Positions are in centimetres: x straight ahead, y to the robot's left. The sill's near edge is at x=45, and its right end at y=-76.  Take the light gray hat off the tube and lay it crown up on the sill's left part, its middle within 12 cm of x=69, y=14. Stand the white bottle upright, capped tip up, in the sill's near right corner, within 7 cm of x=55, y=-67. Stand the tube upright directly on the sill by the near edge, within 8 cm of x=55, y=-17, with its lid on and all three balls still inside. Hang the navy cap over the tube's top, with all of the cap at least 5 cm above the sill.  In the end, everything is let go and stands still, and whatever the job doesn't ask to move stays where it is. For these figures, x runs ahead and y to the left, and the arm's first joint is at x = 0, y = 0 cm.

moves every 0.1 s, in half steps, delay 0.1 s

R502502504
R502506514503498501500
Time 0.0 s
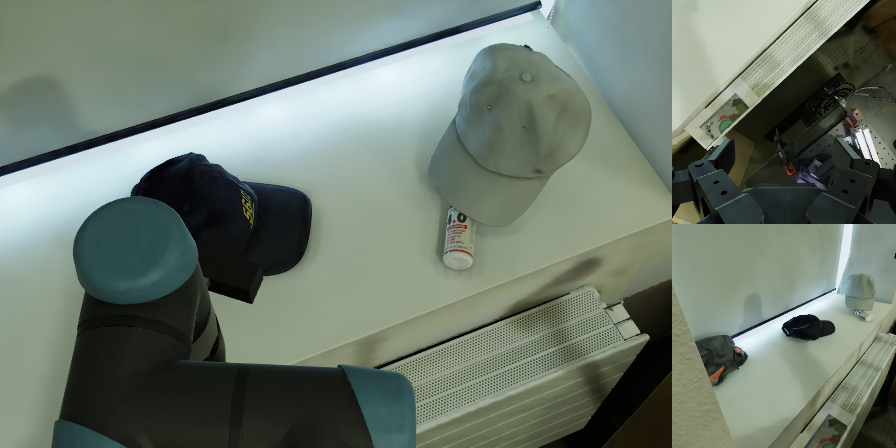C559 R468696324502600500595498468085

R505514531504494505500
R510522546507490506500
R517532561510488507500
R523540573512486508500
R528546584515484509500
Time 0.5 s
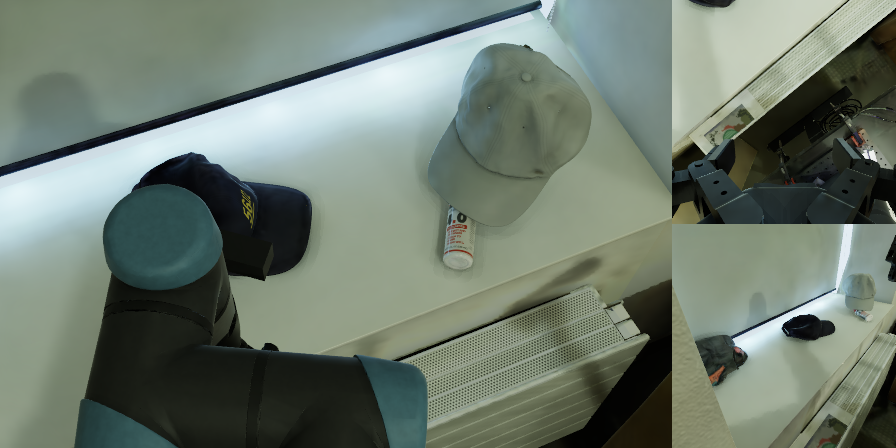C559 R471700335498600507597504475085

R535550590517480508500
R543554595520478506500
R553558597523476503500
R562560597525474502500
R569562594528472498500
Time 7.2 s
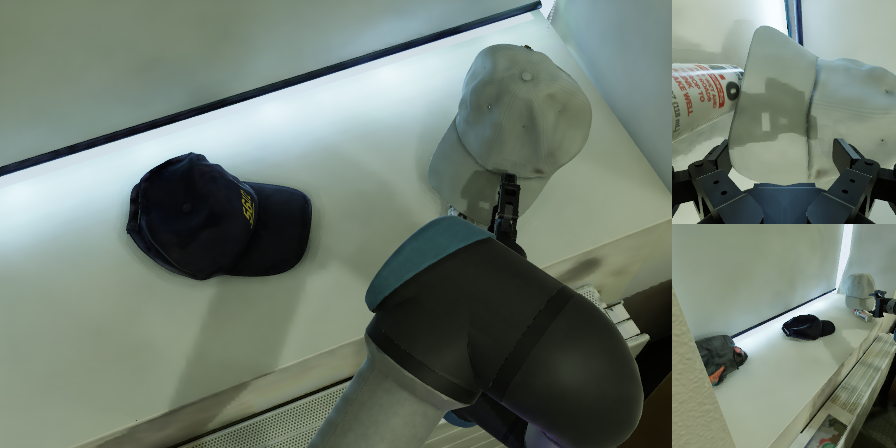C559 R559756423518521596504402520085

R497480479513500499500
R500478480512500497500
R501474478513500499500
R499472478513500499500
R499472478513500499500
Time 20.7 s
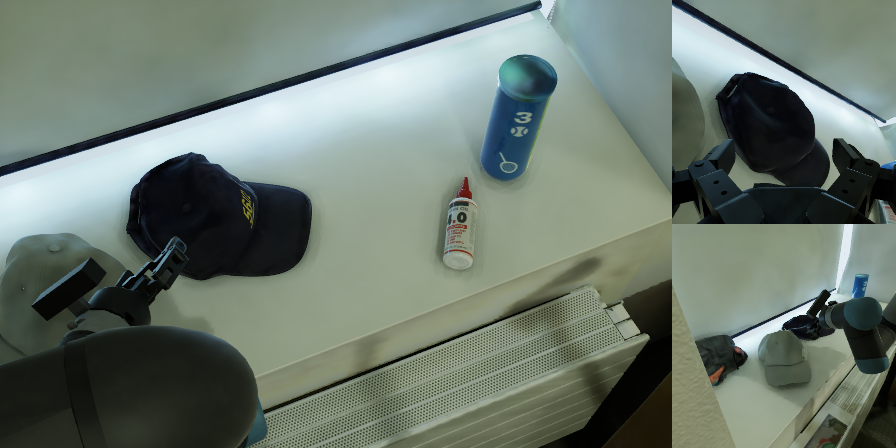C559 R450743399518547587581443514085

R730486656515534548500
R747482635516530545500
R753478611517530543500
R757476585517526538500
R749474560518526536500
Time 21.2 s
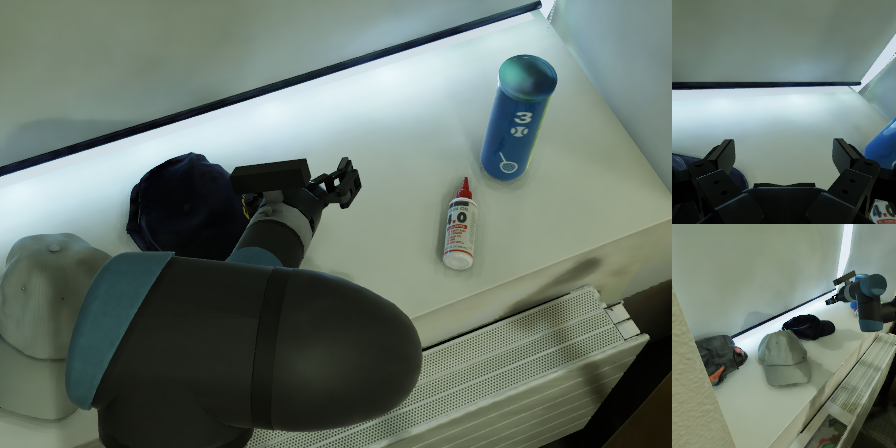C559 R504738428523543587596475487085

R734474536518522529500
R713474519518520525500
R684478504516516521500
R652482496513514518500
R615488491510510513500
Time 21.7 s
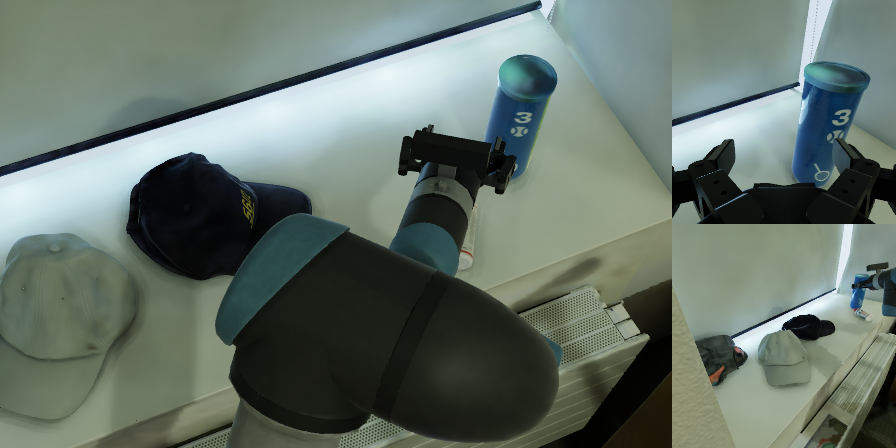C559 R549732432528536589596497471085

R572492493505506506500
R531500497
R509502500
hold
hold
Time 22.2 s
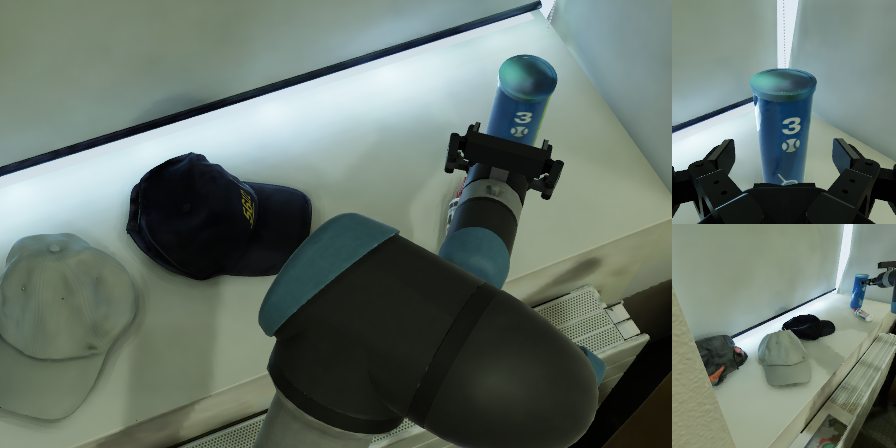C559 R558731431530535589595500468085

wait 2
R507506515
R520522548
R532544589
R536560613
R529562608
R518548578
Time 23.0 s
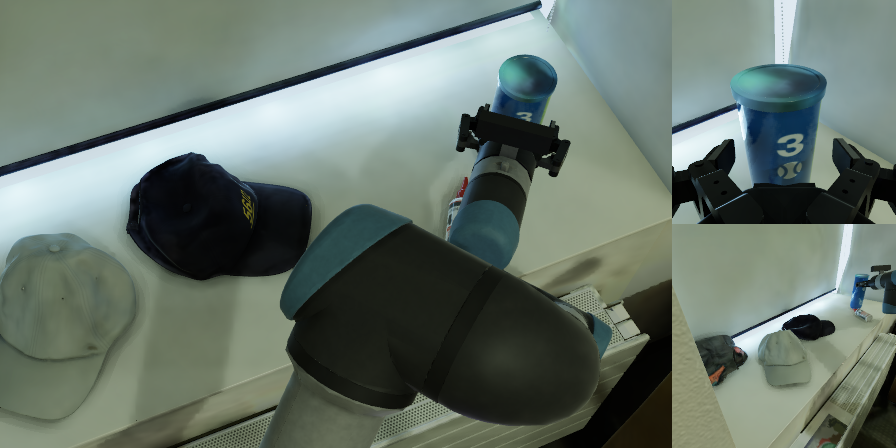C559 R565741451530534589595500468085

R504526538
R498508510
R496502502
R496502502
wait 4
R498500501500500500460
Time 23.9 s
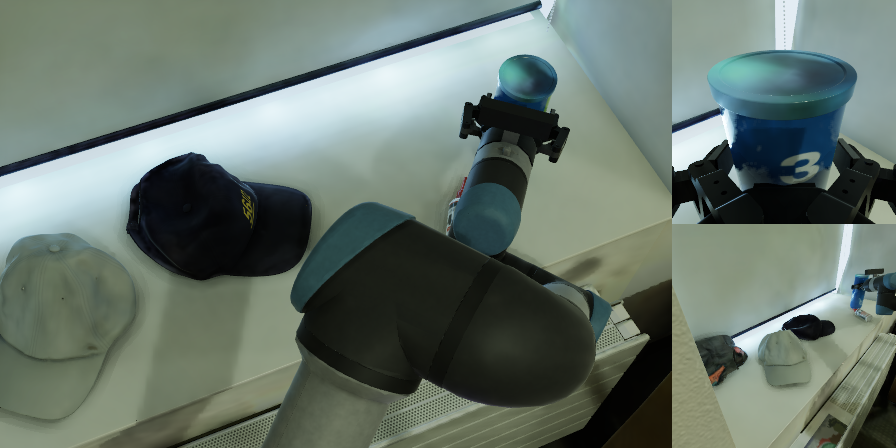C559 R565743454530535589595500468085

R500500500500500500460
R500500500500500500460
R500500500500500500460
R500500500500500500460
R500500500500500500460
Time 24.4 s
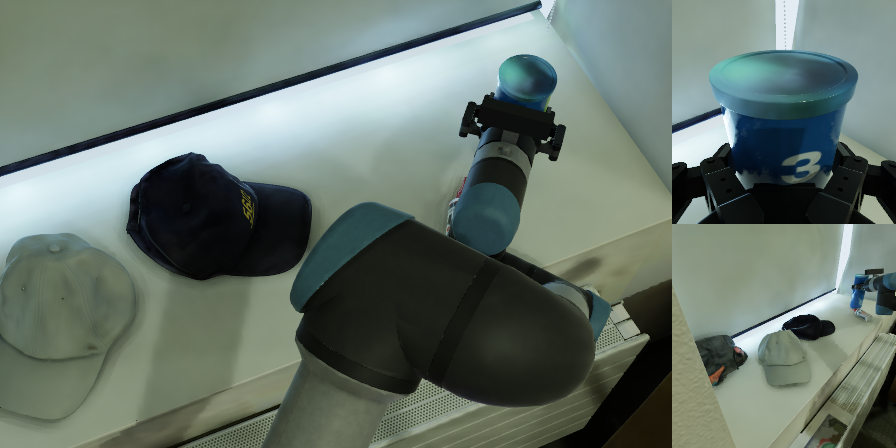C559 R565743454530535589595500468073

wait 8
R495484489
R479442463500498500490
R456394428500496500490
R440364402500494500490
R438372399
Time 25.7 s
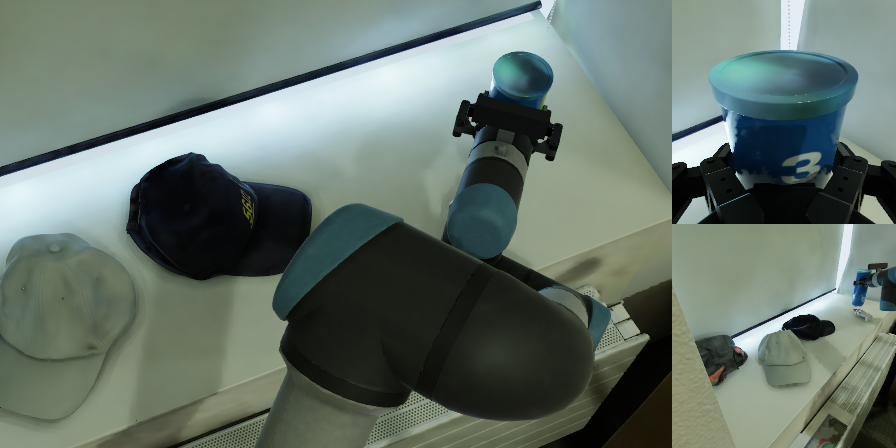C559 R557726441527535589596500471073

R455408422502496499490
R479452459
R497484488
R502494499
R502494499
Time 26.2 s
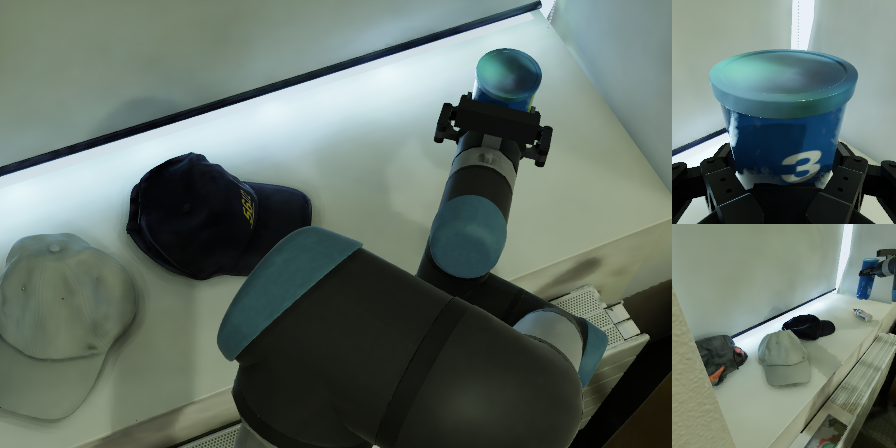C559 R552718434526535590596501472073

R502494499
R504494500
R503494501
R502496499
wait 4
R480506494
R426528472500496500490
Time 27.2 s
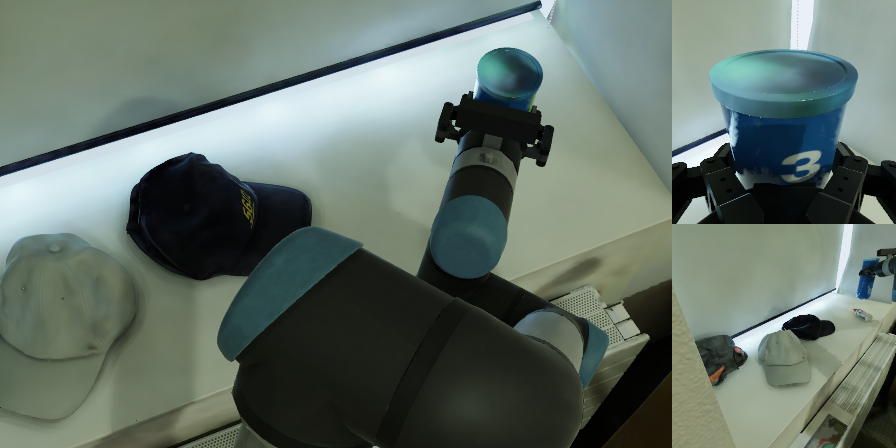C559 R552718433526535590596500472073

R351556439500492500490
R290574396500488500490
R262574360500486500490
R268560334500484500490
R296542327500486500490
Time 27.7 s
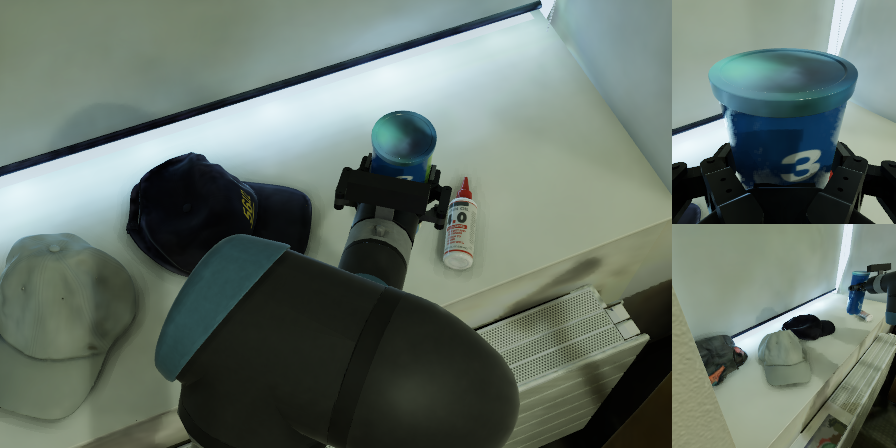C559 R510732410519534592598500480073

R341524346500488500490
R401512394500492500490
R455504450
R488500488
hold
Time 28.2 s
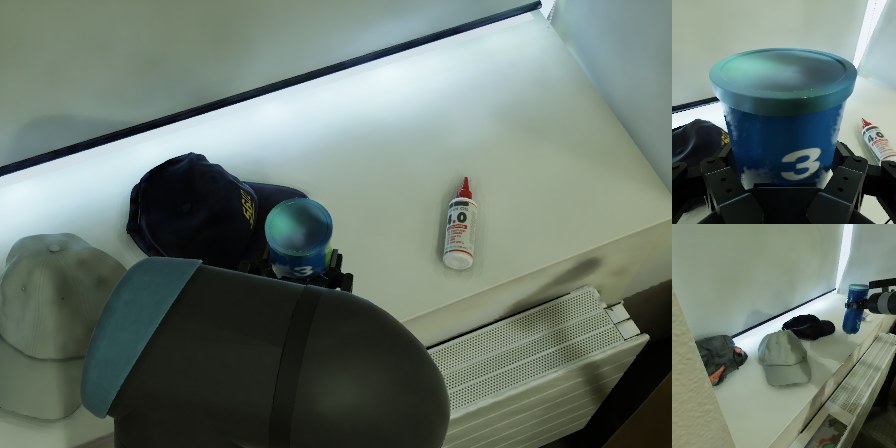C559 R489735389513534593599499486073

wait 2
R497516499
R497546499
R499558498
R500542500
R500514500
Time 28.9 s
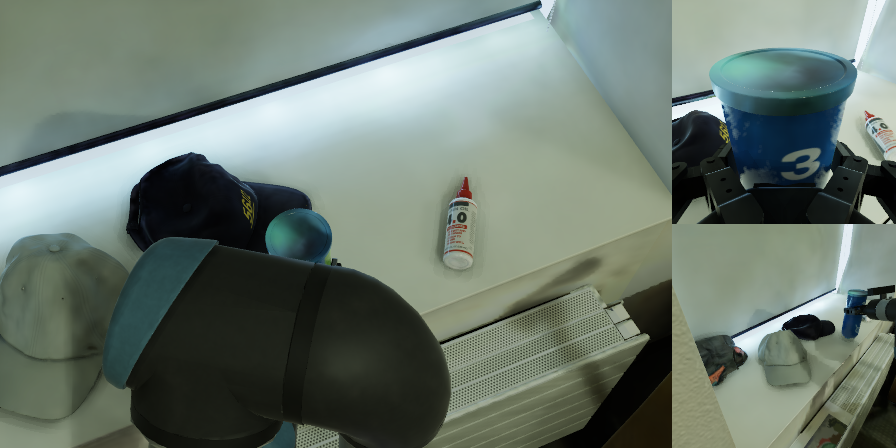C559 R489742388513534593599499486073

hold
hold
hold
R500502500498500501514
R500502500500500500512
R500500500501500502512
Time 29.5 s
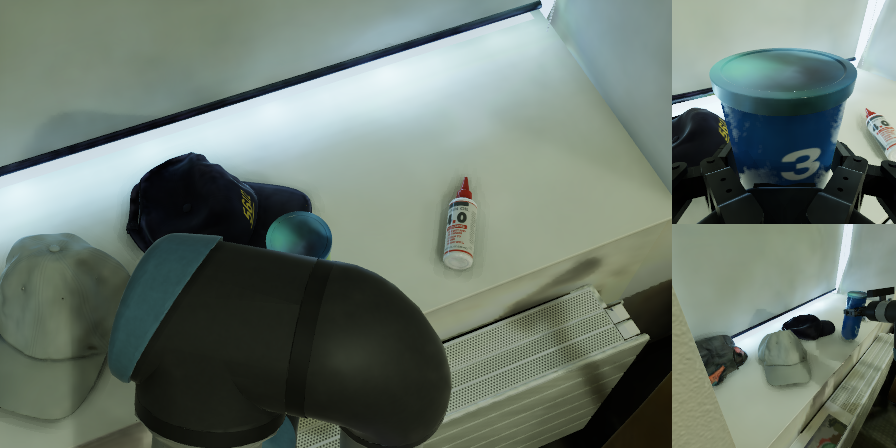C559 R489742389513535593599500486077

R500500500501500502508
hold
hold
hold
hold
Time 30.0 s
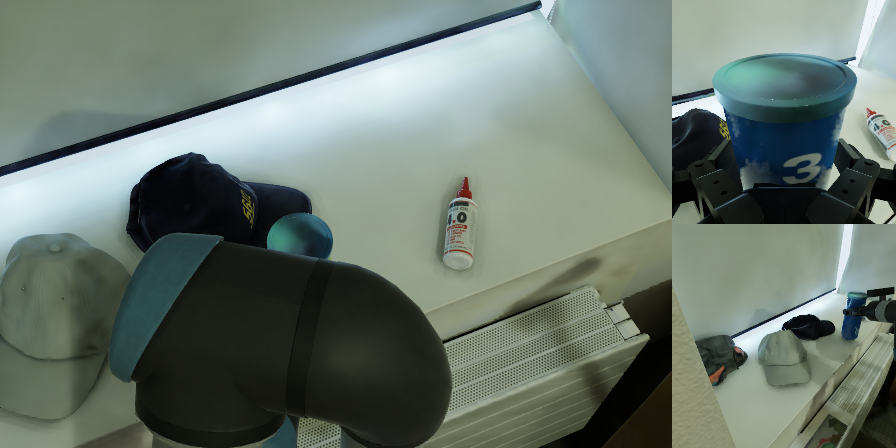C559 R489742389513534593599500486085

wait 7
R496480478
R489436424
R481402372
R483410376
R491454432
R498488481
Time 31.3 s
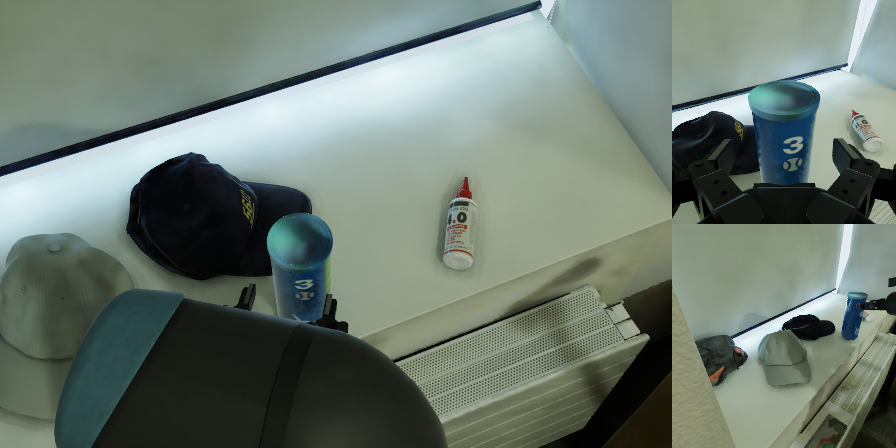C559 R486727369513534593599501486085

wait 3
R500498500
R503492503497500499500
R506484504495502498500
R509474505493502499500
R512466503491502500500
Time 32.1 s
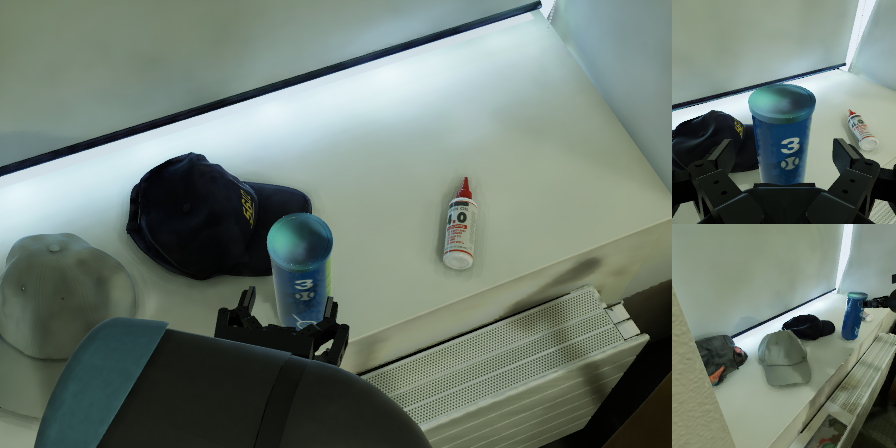C559 R487726369514537592599500485085

R513458500489502501500
R513452494489502501500
R512450488489502501500
R511450482489502501500
R511450475487502500500
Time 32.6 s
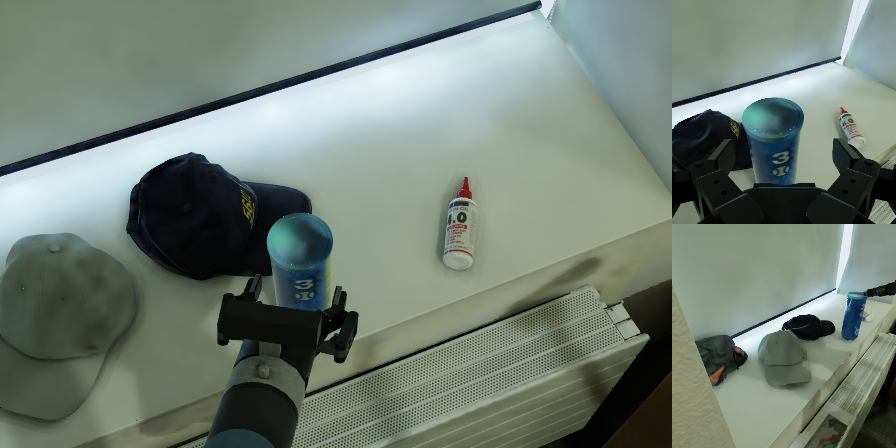C559 R490716367515546588599499484085

R508452470489502501500
R507456466489502501500
R502464466492502502500
R501470469491502500500
R500478476
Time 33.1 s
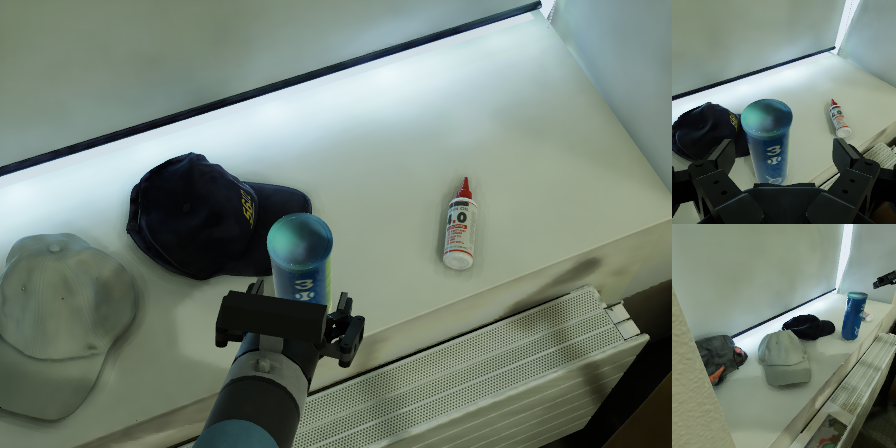C559 R490708360516553583598498483085

R501484484
R501492493
hold
hold
hold
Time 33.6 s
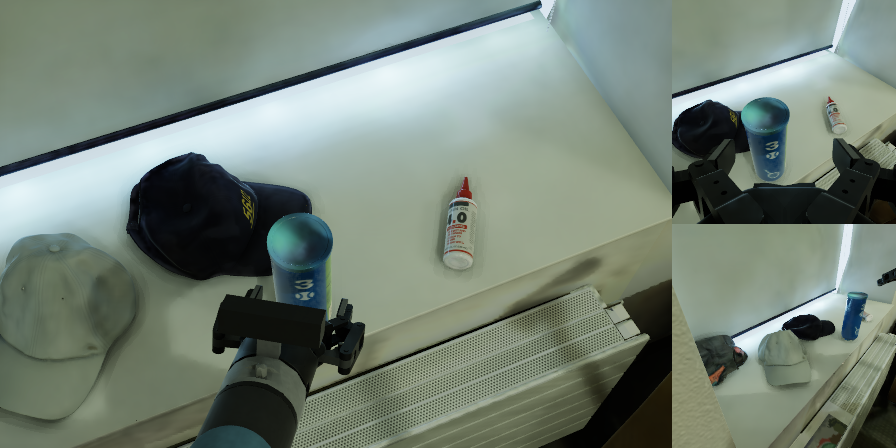C559 R491706358516554583598498482085

hold
R502500504496500502500
R507502516494500501500
R518504536487502501500
R530506557483502501500
R541510571476504505500
R550514585471502504500
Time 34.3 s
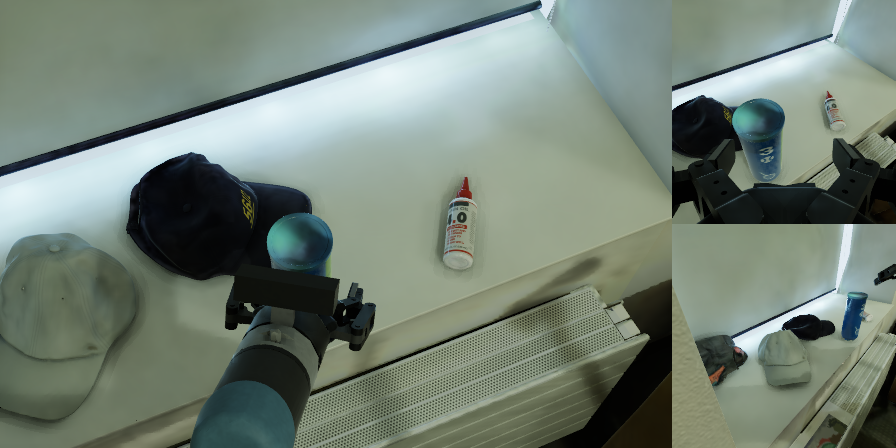C559 R495708366516563576598497481085

R557520595467504504500
R565526602462504504500
R570534604460504505500
R574540605457502507500
R576548604455502507500
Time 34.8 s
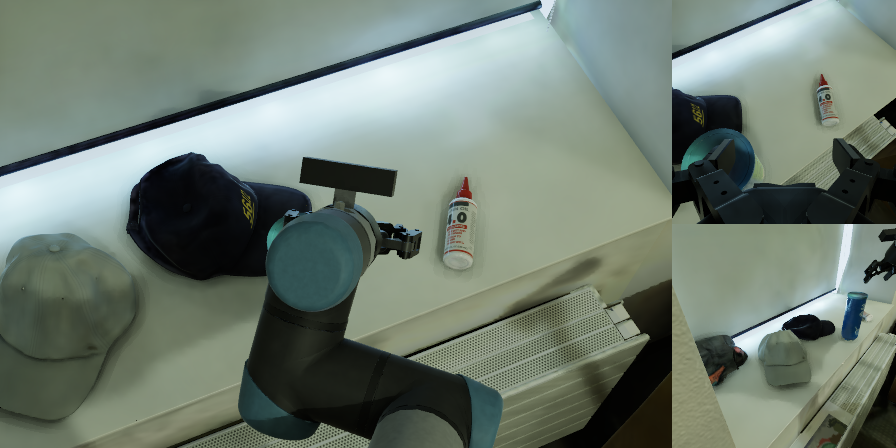C559 R509714388515583554598496480085

R579554600453502508500
R577562592453502508500
R575566582451502509500
R573570572451502509500
R570570562454500510500
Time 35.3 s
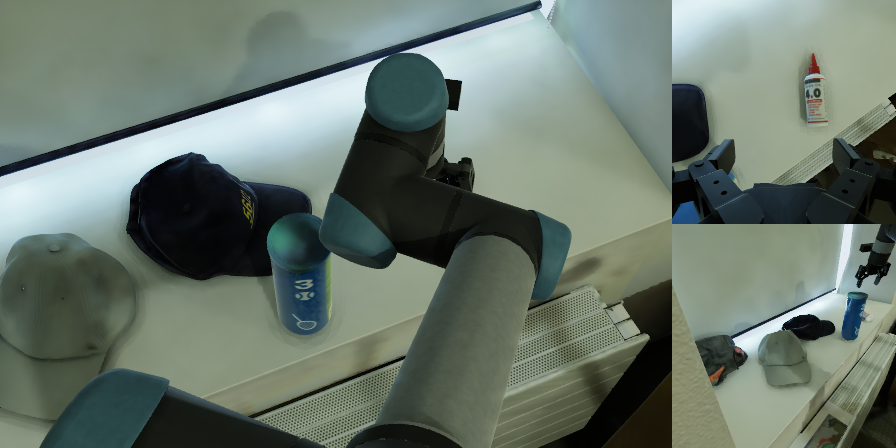C559 R526728408509598519598495480085

R565568551457498511500
R560568539457498511500
R554564530460498509500
R548560522463498510500
R541554517469498510500
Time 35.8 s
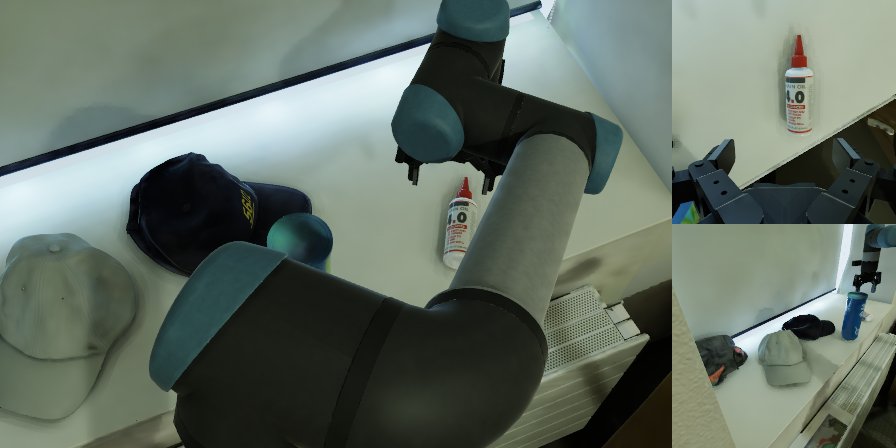C559 R539742416501599487598497483085

R533546509473500508500
R525538506478500506500
R519528502483500506500
R512518503491498504500
R507508501
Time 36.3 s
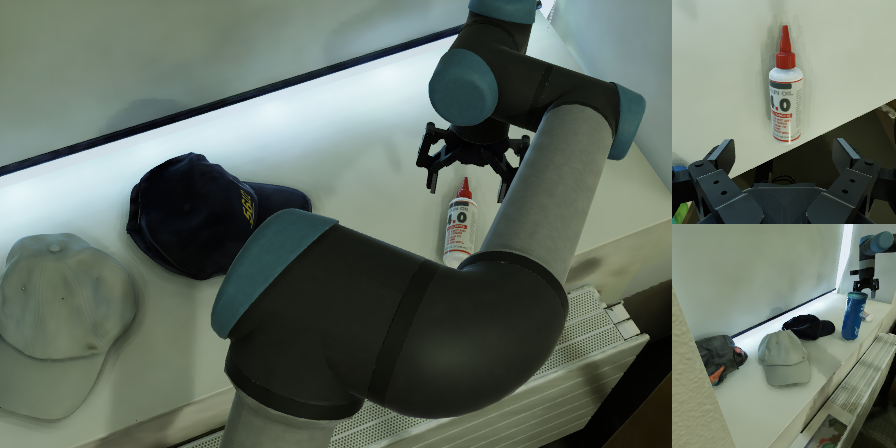C559 R544750418495596471599500484085

R503504501
hold
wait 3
R502546510
R505628520
R504662522
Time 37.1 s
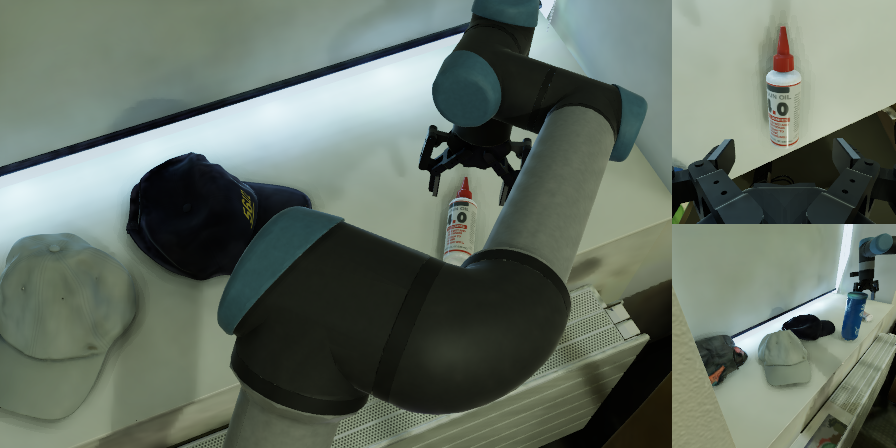C559 R545758419495596471599500484085

R501610511
R496536502
R495504498
R495502498
R496500500
R496500500
hold
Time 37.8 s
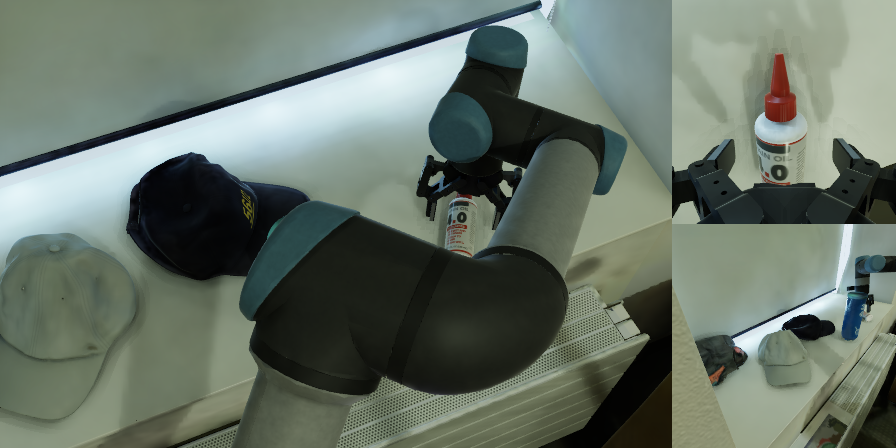C559 R546772421495596471599500484085

hold
hold
R498500501500498500460
R498500501500498500460
R500500500500500500460
R500500500500500500460
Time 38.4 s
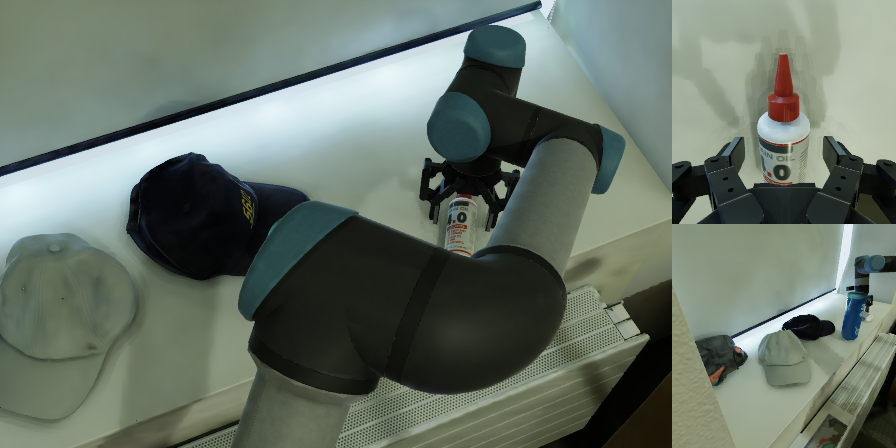C559 R545772421495596471599500485054

R500500500500500500460
R500500500500500500460
R502500499500500500461
R502500499500500500461
R500500500500500500461
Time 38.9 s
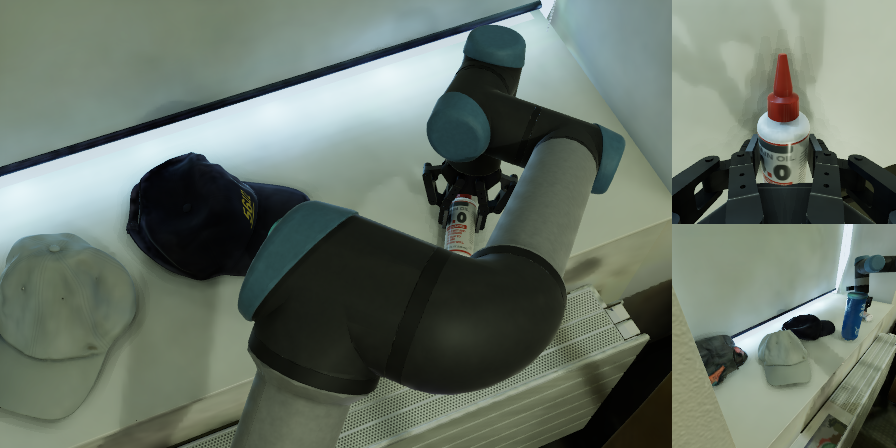C559 R545772421495596471599500485039

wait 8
R506490504504502498490
R524466513516506497490
R546428528534512493490
R568388537550518490490
R580356536560520488490
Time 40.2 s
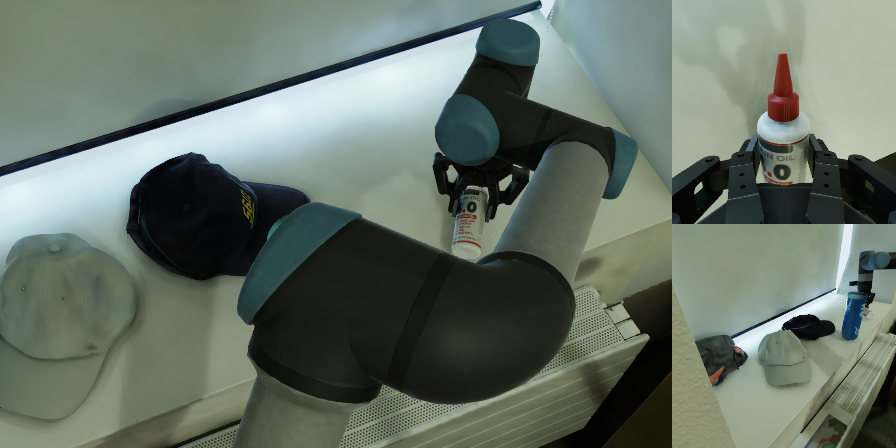C559 R551762425498599488598500479039

R586334529564520486490
R583326517563518484490
R569334506559516484490
R554360497549512486490
R532406494531508490490
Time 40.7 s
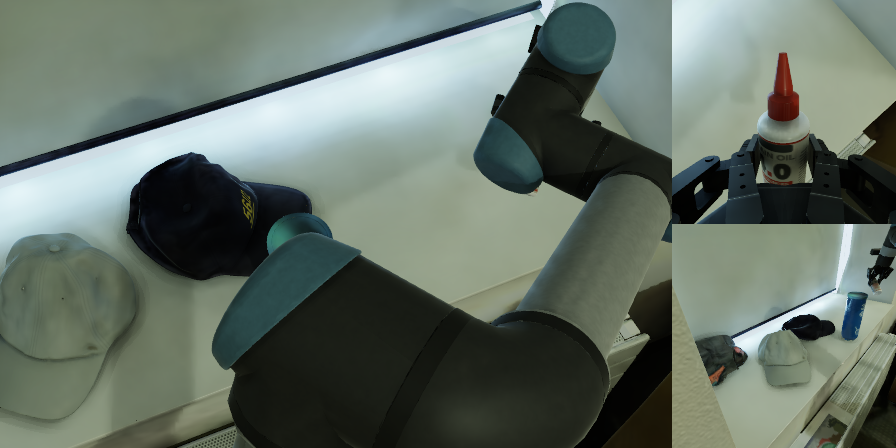C559 R568727428510594533594502466039

R516454497514504496490
R505486498
R502496499
R502496499
R502494499
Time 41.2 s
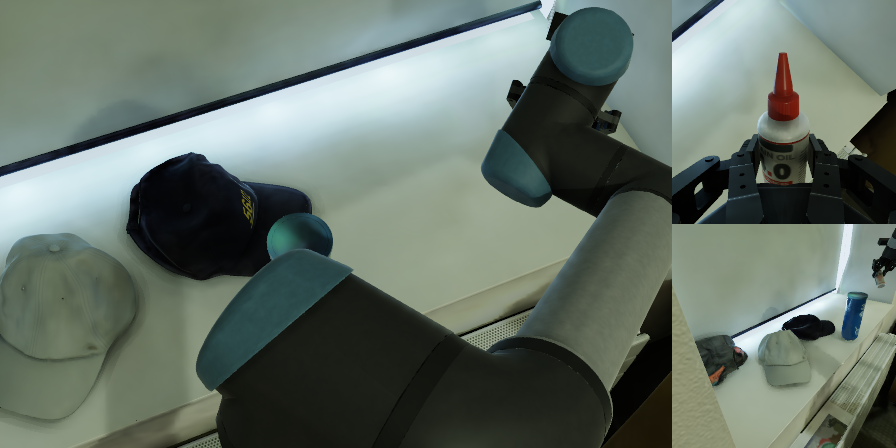C559 R570722428512592538594503465039

R502494499
R502496499
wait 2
R503500503
R509506509504500498490
R519516518507500497490
R530526526514502496490
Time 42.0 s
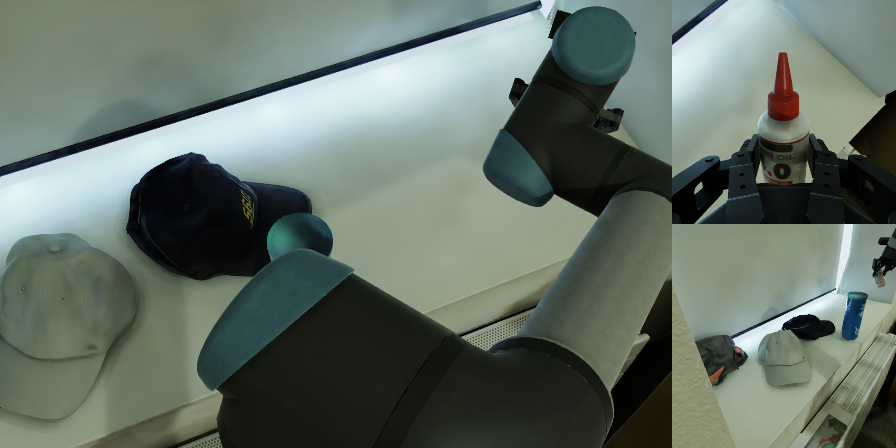C559 R571722429513590541594502465039

R539536533517504494490
R546544538519504493490
R551552540521504493490
R555556539524504491490
R556558536529504491490
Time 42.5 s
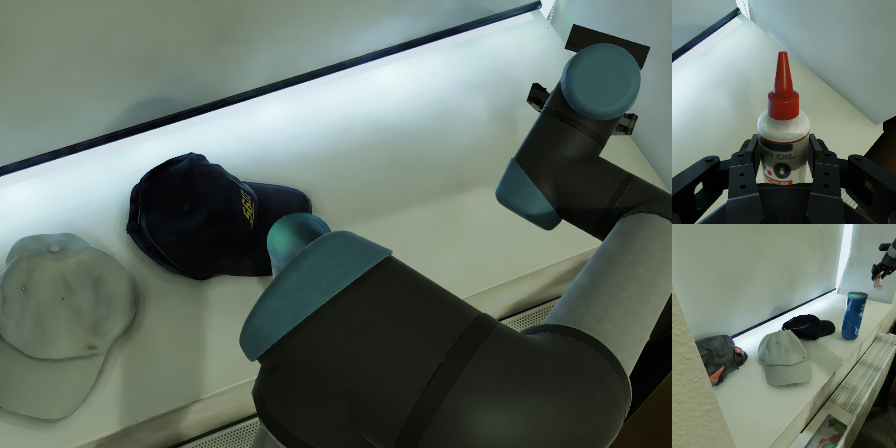C559 R581730438519582554593503462039

R556560531528504489490
R554562526528504489490
R550562519530504488490
R545562512530502488490
R541560503529502487490
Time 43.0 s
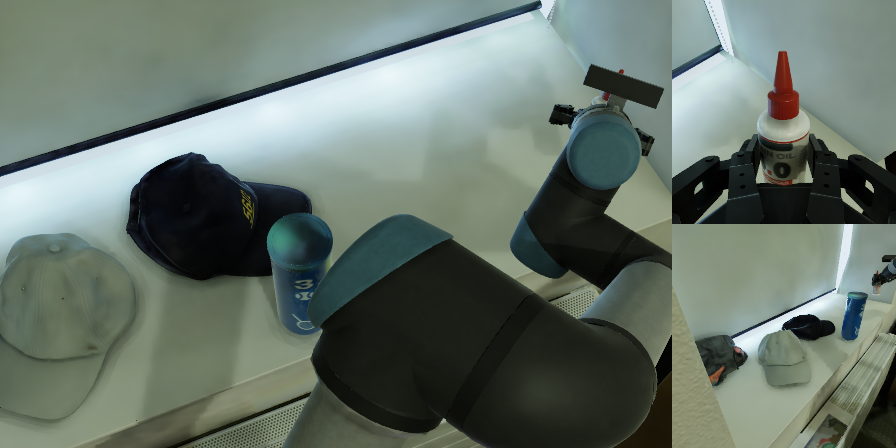C559 R593741443528564571592504461039

R534558498527502488490
R528554489527502488490
R521552484525500488490
R516548477525500487490
R509544476523500487490
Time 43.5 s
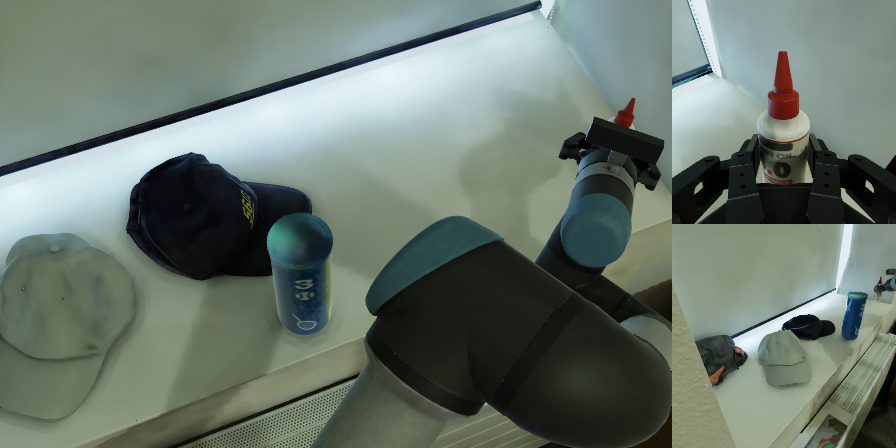C559 R599751441534544583592502461039

R504540476519500489490
R501534478516500491490
R501530478513500494490
R499524483509500496490
R499520487
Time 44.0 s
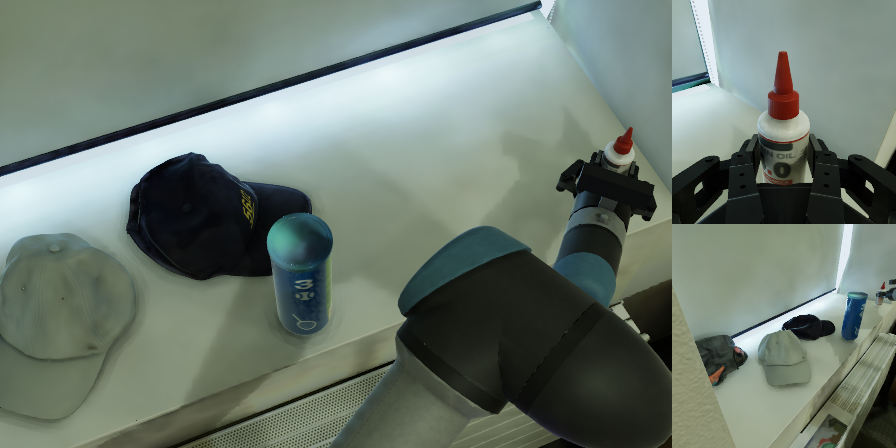C559 R600757437537530588592500461039

R498514495
R498510496
R499510498
R499510498
R499506498
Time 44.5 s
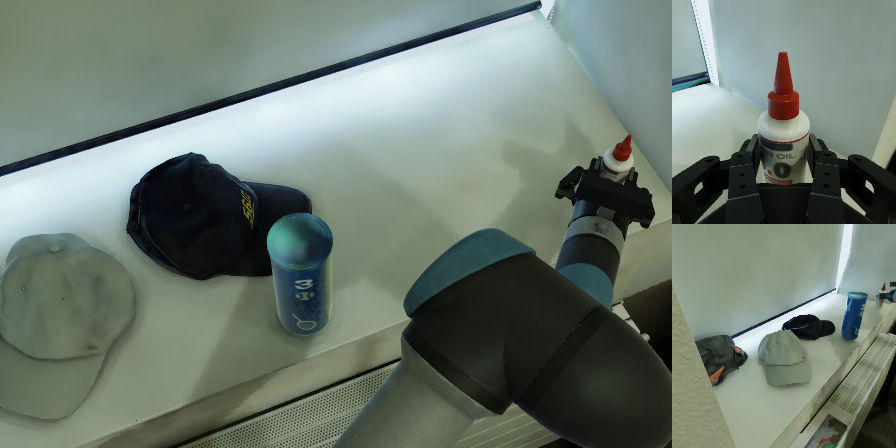C559 R600758436537530588592500461039

hold
R500500500500500500540
R500500500502500499540
R500500500502500499540
R500500500500500500539
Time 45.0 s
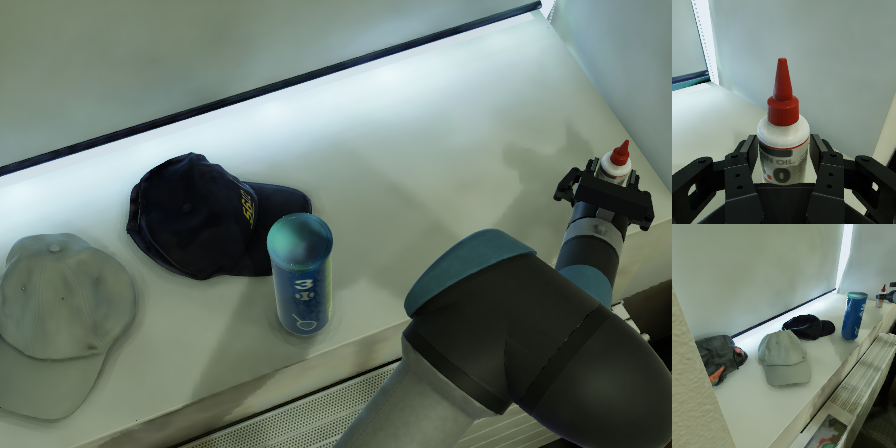C559 R600758436537529588592500461058

R501500502500500500527
R501498502500500500515
hold
hold
hold
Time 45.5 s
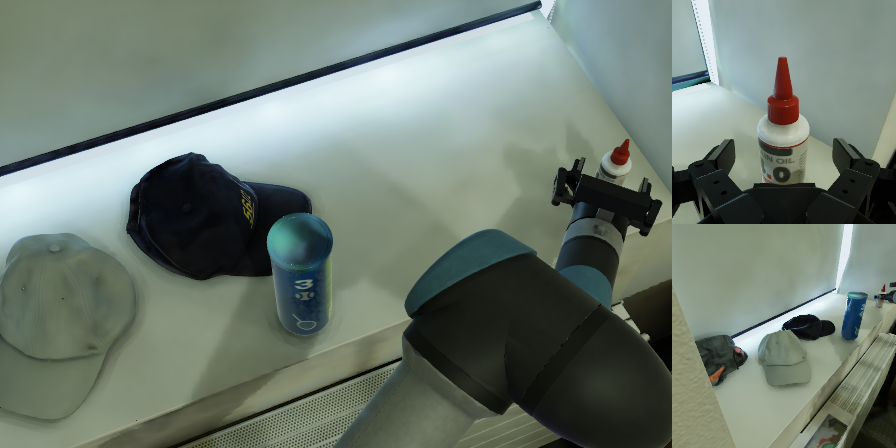C559 R600758436537530588592500461085

hold
R499476494
R494422478
R486358456
R475322437
R468332431
R472382444
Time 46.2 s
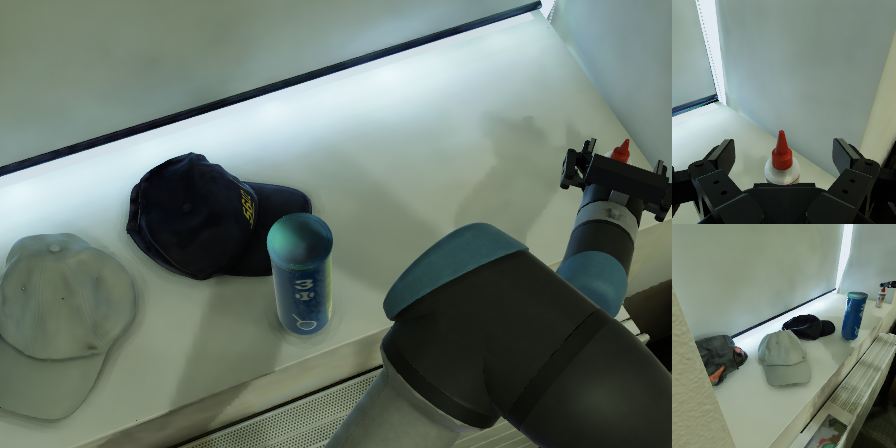C559 R596731426537530588592501461085

R485444472
R496484491
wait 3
R499502503
R495504509496498500500
R489510518492496502500
